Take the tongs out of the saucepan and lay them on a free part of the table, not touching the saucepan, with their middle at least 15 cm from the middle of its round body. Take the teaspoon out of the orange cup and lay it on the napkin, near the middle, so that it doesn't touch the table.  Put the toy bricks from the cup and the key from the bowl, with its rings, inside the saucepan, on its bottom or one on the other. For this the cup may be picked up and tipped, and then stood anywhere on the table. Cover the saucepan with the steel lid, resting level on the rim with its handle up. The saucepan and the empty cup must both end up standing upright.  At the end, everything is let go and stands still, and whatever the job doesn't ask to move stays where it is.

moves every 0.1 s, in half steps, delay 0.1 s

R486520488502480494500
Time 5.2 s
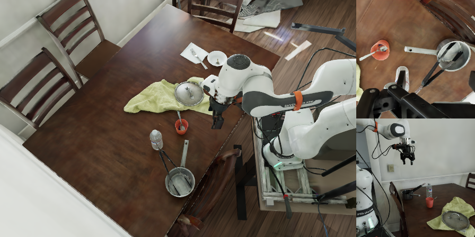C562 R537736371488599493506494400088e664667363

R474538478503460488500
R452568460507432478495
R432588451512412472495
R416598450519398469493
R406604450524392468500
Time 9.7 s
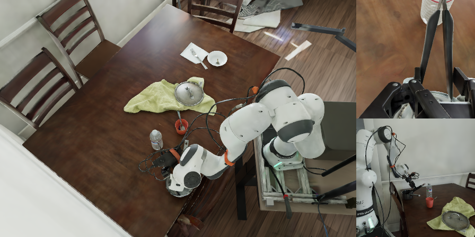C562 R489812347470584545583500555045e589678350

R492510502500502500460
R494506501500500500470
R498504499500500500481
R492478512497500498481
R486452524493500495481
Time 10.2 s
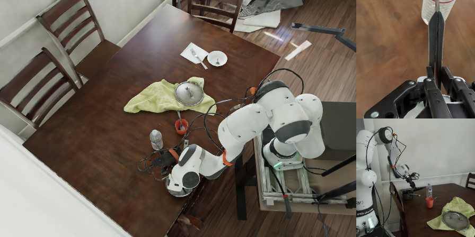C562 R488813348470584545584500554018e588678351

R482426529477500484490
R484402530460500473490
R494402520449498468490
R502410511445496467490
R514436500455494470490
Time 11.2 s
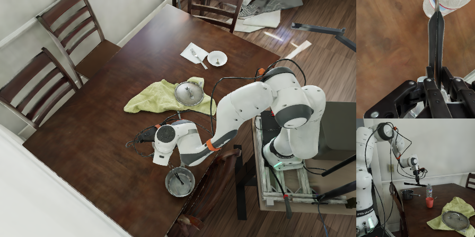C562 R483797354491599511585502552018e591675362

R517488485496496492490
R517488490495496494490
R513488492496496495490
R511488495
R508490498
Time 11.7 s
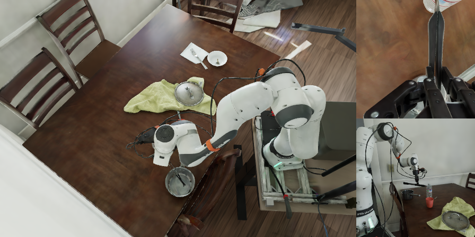C562 R484797352494599509584500554018e591675362

R506492499
R504496501
hold
R504502501
R504502501
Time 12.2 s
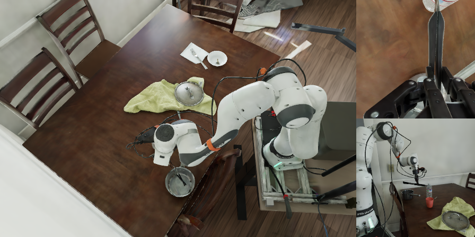C562 R485796352494599509584500555018e592674362

R504502501
hold
hold
hold
hold
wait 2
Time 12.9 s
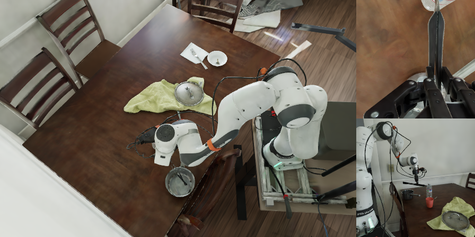C562 R486796352494599509584500555018e592674362

hold
R466502504500504500490
R437502508500506500490
R386512514498510499490
R346526516495514497490
R328562518495516494490
R322596516495516494490
R344638512496514495490
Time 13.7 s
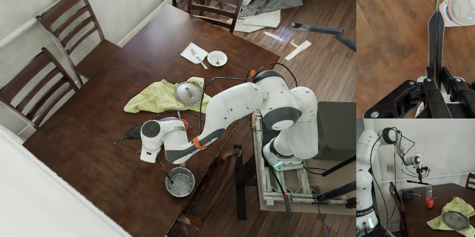C562 R466797356494600508587502550018e580685363

R366666508496514495490
R393676504499512494490
R408674503498510496490
R430650503499508497490
R446626504500508500490
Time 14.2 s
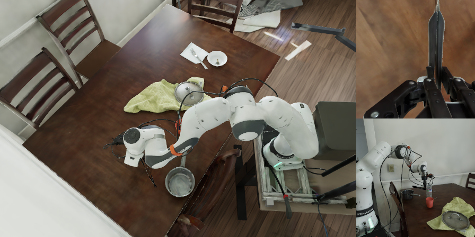C562 R450825356497600505589500546018e562708363

R458592505502506501490
R465568505502506501490
R471542504
R477530506
R483524508
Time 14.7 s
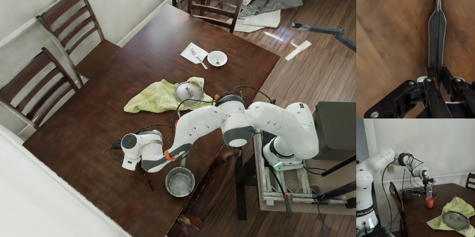C562 R447835356498600505589500545018e557720363

R487522508
R490520508502504501540
R490520508502504501540
R491518506502504501540
R493516507502502501536
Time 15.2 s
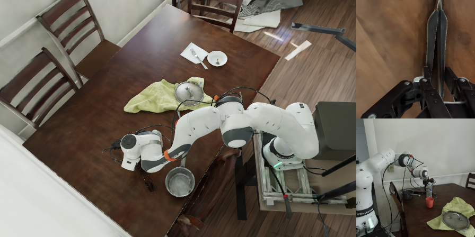C562 R446836356497600505590500544032e557722363

R495510504503500499526
R498504503503500499516
R499500502503500499507
R502494501
R503492499
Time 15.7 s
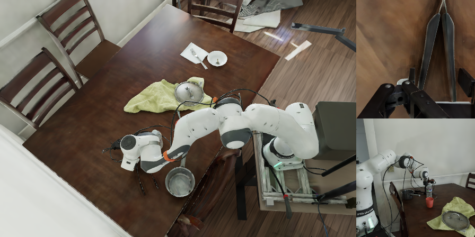C562 R445839357497600506590501543063e556725363

R504494501
R504496501
R504496501
R504496501
R504496501
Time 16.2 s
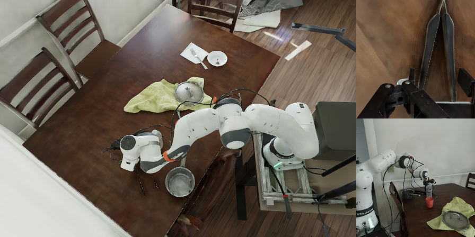C562 R445838357497600506590500544063e556725363

R504496501
R504496501
R504496501
R504498501
R504498501
R504500501
R504500501
R504502501
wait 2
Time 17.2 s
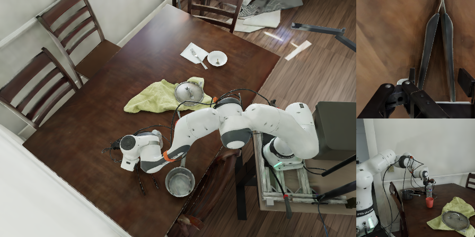C562 R445838357497600506590500544063e556724363

hold
hold
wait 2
R500468500
R503438499
R534400496499500502496
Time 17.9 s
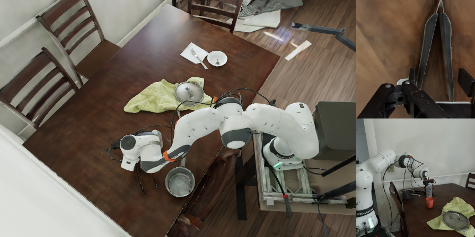C562 R445837357497600507590500544063e557722363

R569372494
R615368491497502498490
R644374487495504497494
R664386486494504498489
R674394486494504498494
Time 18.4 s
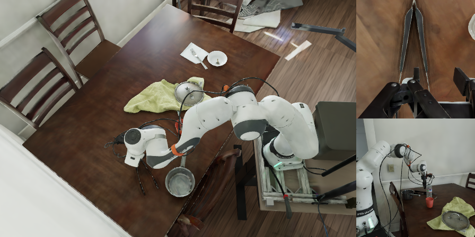C562 R459813357498600508590499543052e569698363

R673402509493504500490
R668406530492504502495
R643424574491506503494
R621440607489504502500
R586464636489502502500
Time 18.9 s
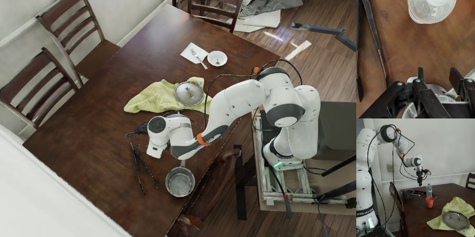C562 R485799363500600507592497539040e588677365

R556482652489502505500
R535494657489502505500
R522500656489502505500
R514500653489500505500
R510498652491500506500
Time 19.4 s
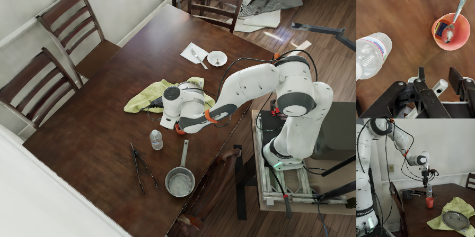C562 R499796395502600504594496535039e599671371

R505504639491500506500
R496512626491500506500
R482524587493498507500
R470538555494496505500
R461534522494494505500
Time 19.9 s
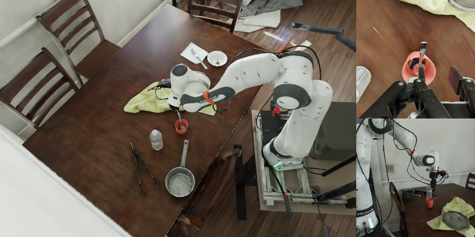C562 R507797420503600502595497532039e600671377

R457524507494494505500
R456512504495496507500
R457504502495496507500
R457502502495496507500
R460502502495496507500
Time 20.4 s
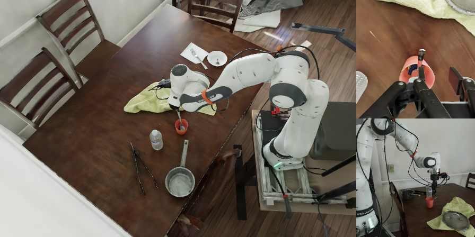C562 R506800421503600502594497533039e597673379

R464504502495496507500
R474506502
R487506501
R496502502
hold
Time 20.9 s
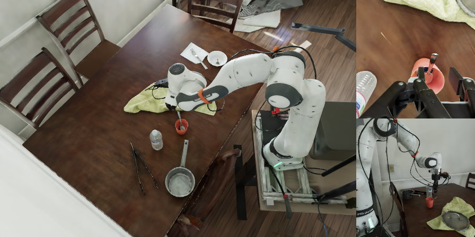C562 R501801421500600500594500534039e595675380

R504496501
R504496501
R504496498
R504496498
R504496498
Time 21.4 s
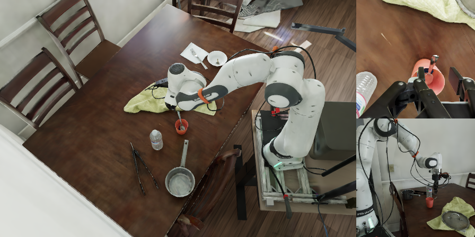C562 R501800422500600499594501534039e595675381

R504496498
R504496498
R504496498
R506498499
R506498499
R507500497
R507500497
R506502499
R504500498
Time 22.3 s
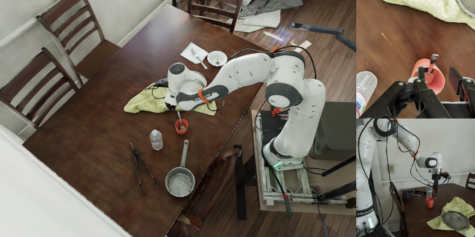C562 R501800422500600499594501534039e595675380

hold
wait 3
R501522503
R501544506
R500566507
R497582508
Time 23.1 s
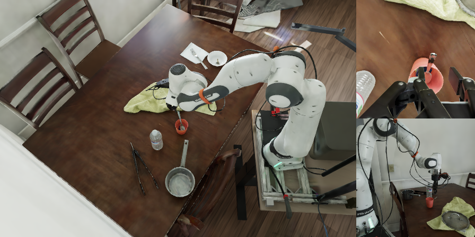C562 R502802421500600499594500534039e595675381

R493578507
R490568508
R489544509
R487526508
R487514508502500501495
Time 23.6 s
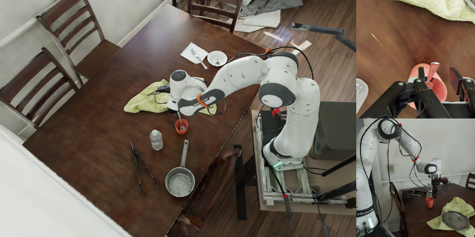C562 R503813421500600499594500534039e591678383

R487508508502500501495
R487508508502500501493
R490508508
R490508508501500498465
R491508506501500498468
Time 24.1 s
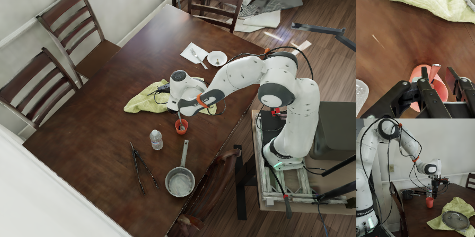C562 R503813422500600499594501534030e590678383

R491506506501500498471
R495504504501500498481
R498502503501500498489
R502502501501500498489
R504500501501500498489
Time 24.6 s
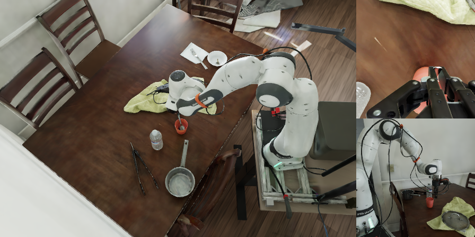C562 R501814422499600499594501534011e589679384

R504500501
R504500501
R504500501
R504500501
R504500501
R503500499
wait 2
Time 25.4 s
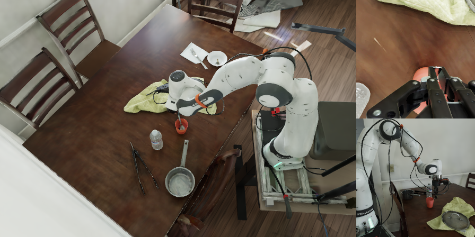C562 R501814422500600500594500534011e589679383

hold
hold
R502468501
R499436504
R504402529497512501490
R507376553494526501490
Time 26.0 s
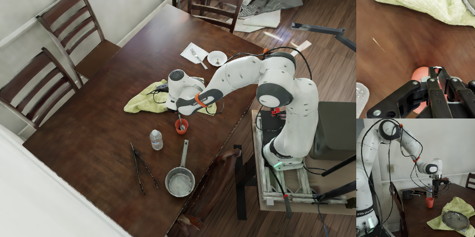C562 R502812423501600500594499533011e590679384

R525404595489558502490
R540442626483584503490
R548486646478602504490
R548516656476608508490
R540530658476612510490
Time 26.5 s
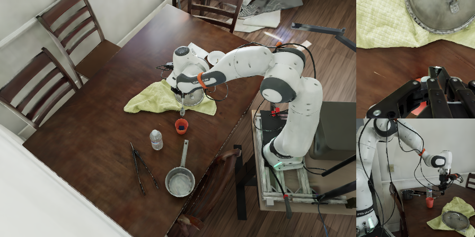C562 R510799445501600494600499491011e595677387

R531532657477612513490
R525530658479612517490
R523526658480612518490
R522524663483612522490
R521522667486614524490
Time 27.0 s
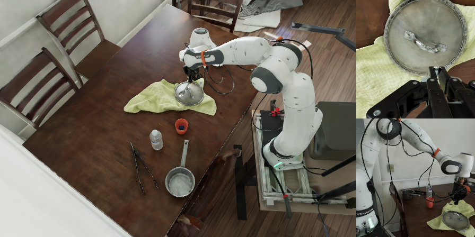C562 R522805478486598486564498423011e594685401

R523524673492614526490
R525524677496614527490
R527526681501614527490
R529526682502616528490
R532524684506616526490
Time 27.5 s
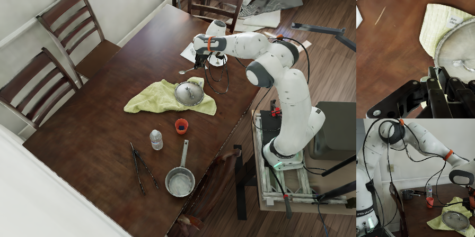C562 R531810509468595501497500400011e594693412

R535524686509616526490
R538524688512616525490
R542526691515616525490
R539536677515606520490
R537546663518596517490
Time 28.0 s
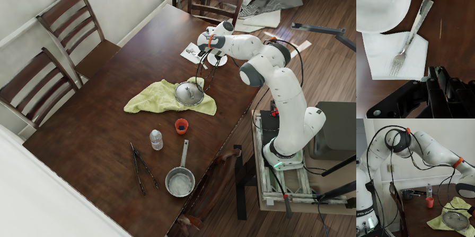C562 R539815536467590527437500423011e591704419

R521550621515568513490
R509552583513544509490
R500534553512524508490
R502512540510514507490
R505496532508510506490
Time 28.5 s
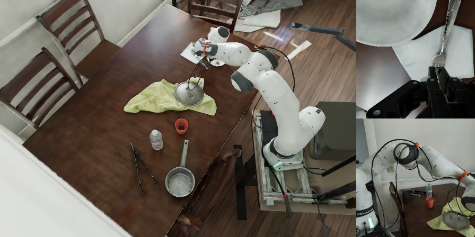C562 R542825551476588541415501448011e586719424

R508486527507508507490
R509486523505508506490
R509490518505506506490
R510494514505506503490
R508498510
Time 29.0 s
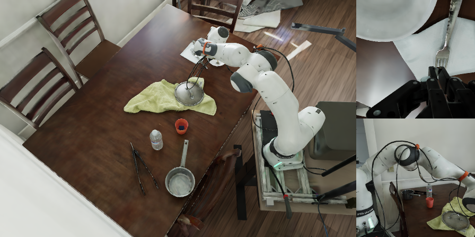C562 R542823554475586544413500451011e586721424

R505502506
R503502502
hold
hold
hold
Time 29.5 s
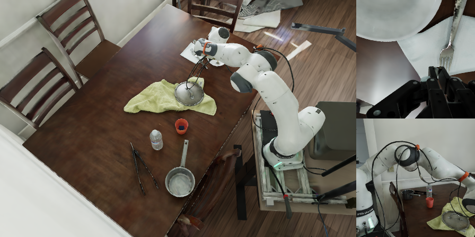C562 R543824555475586545412500452011e586722425

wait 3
R498520499
R498542499
R498556499
R499562502
R499552504
R497540505
R495522507
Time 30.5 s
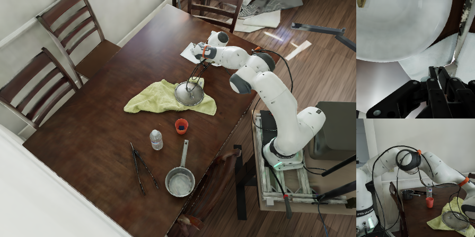C562 R544833554476586545412500452011e586727426

R494508505
R494500505
R493498503
R494498501
R496500499
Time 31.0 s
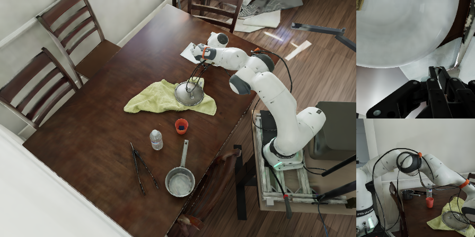C562 R543835555476586545412500452011e586729427

R497500501500498500514
R499500502500498500511
R500500500500500500511
hold
hold
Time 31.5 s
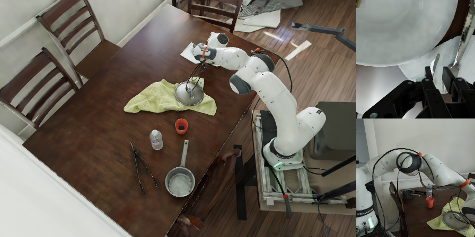C562 R543835555475586545413500451022e587729427

hold
R505466493500498500500
R508430488498496499500
R526412472488466492500
R548406451477438484500
R571428432469412474500
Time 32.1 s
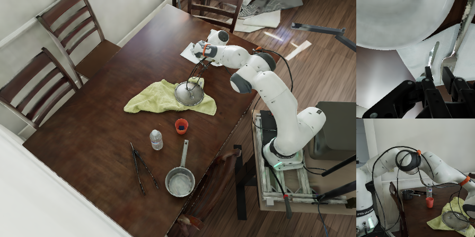C562 R543829556473586544417502445022e588726427

R583448424465400469500
R584468417469394464500
R576484417474392460500
R569490421482392456500
R566492429487390455500
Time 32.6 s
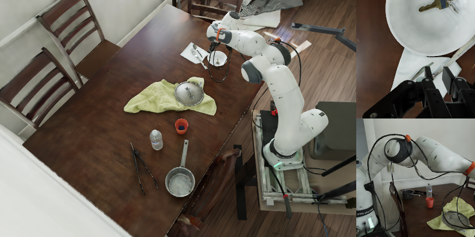C562 R558820545476597509473502404022e599715430

R563496436494398455500
R564498442498406457500
R553512451498430467500
R543524454496452473500
R534518460495474482500
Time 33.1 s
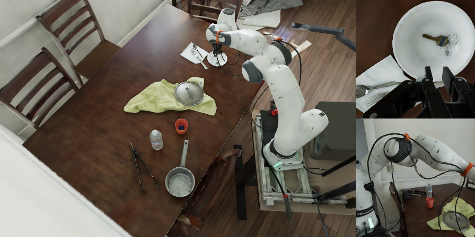C562 R565822540493600502526504403022e599714430

R529510469496488488500
R523500477497496491500
R521496480498498492500
R520494482498500492500
R520494482498500492500
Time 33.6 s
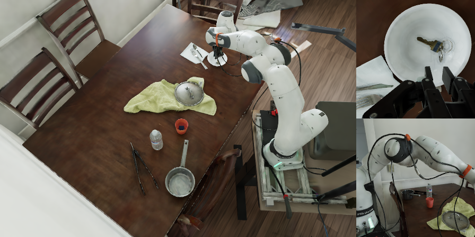C562 R566825538497600501534502406022e599714430

R517494482497502493500
R512492486
R507492490
R505494493
R502498497
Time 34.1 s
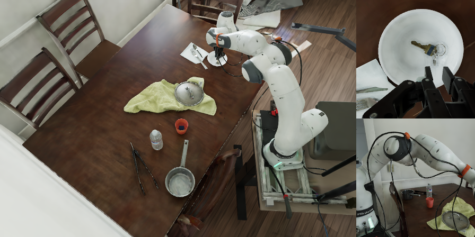C562 R568824536499600500535500406022e599713429

hold
hold
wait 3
R500534500500488500500
R503564499500476500500
R502582501500476500500
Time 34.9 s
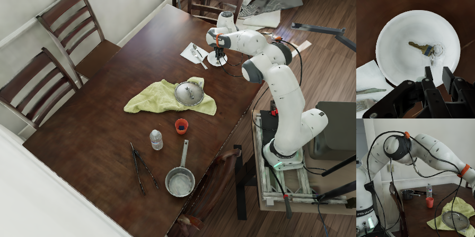C562 R569824535500600499535499406022e598712429

R498588506502482501500
R495566514505488503500
R495540518505492503500
R493516522505494506495
R491506520505494506495
